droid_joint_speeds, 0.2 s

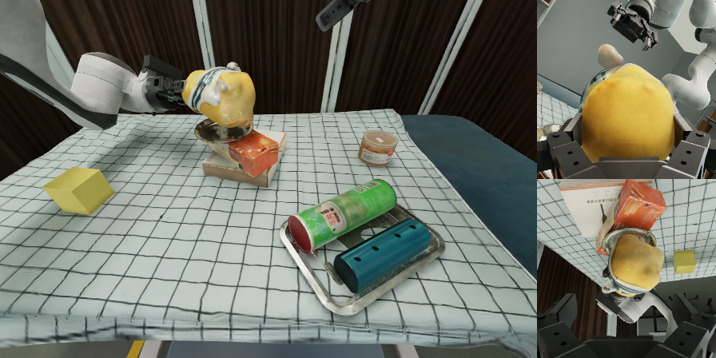R joints 18 -13 -11 -141 64 131 26, 491 -64 319, 22 74 -64, -96 29 0, 85. L joints 27 66 -14 -68 -55 58 55, 566 189 186, -44 -88 18, -70 45 56, 73. Camera 86 -2 340, 77 6 -64, 7 -100 -2

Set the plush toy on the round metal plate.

[0.00, 0.00, 0.00, 0.00, 0.00, 0.00, 0.00, 0.00, -0.01, 0.07, 0.00, 0.07, 0.02, 0.00, 0.01, 0.61]
